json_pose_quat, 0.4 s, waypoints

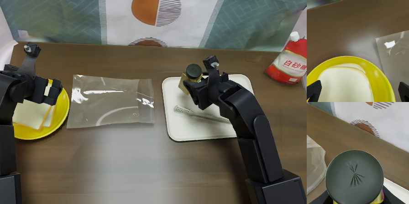R 505 -64 125, 71 47 -53, 55 -83 0, 46. L 502 357 105, 53 -18 -83, -34 -94 -1, 99. Camera 138 115 760, 42 -9 -90, -4 -100 8
{"right": {"position": [0.505, -0.064, 0.125], "rotation": [0.139, -0.837, -0.254, -0.464], "gripper": 0.046}, "left": {"position": [0.502, 0.357, 0.105], "rotation": [0.047, 0.941, -0.163, 0.291], "gripper": 0.099}}

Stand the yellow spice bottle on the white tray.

{"right": {"position": [0.504, -0.065, 0.091], "rotation": [0.138, -0.838, -0.251, -0.465], "gripper": 0.040}, "left": {"rotation": [0.047, 0.942, -0.164, 0.291], "gripper": 0.100}}
